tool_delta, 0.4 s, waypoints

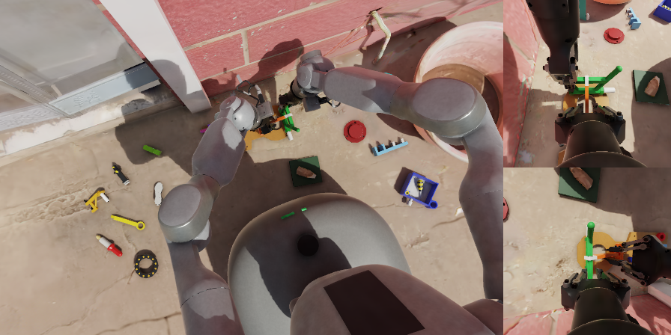R 112 1085 276, -20 98 -6, -93 -21 -29, 22. L 81 1102 227, 42 90 12, 30 -1 -95, 19. Camera 1142, 0 100 5, 100 0 0

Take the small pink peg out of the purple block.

R497496500501499500504 L501498498500500500503
